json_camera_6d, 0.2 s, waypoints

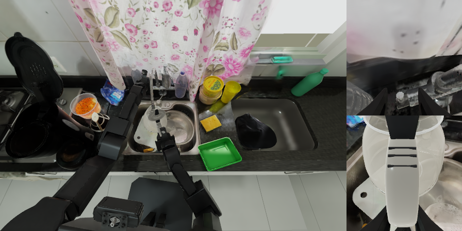R -69 104 782, -35 -47 81, 93 -30 23, 26. L -160 -213 922, 23 -45 86, 96 24 -13, 34. Base. Camera 832, 0 -45 -89
{"right": {"position": [-0.069, 0.104, 0.782], "rotation": [-0.129, -0.832, -0.540, 0.926, -0.295, 0.234], "gripper": 0.026}, "left": {"position": [-0.160, -0.213, 0.922], "rotation": [0.147, -0.861, -0.487, 0.963, 0.238, -0.130], "gripper": 0.034}, "base": [0.000, 0.000, 0.000]}

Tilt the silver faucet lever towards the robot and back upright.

{"right": {"position": [-0.069, 0.104, 0.782], "rotation": [-0.128, -0.832, -0.540, 0.926, -0.295, 0.234], "gripper": 0.000}, "left": {"position": [-0.161, -0.214, 0.928], "rotation": [0.147, -0.861, -0.487, 0.963, 0.238, -0.130], "gripper": 0.035}, "base": [0.000, 0.000, 0.000]}
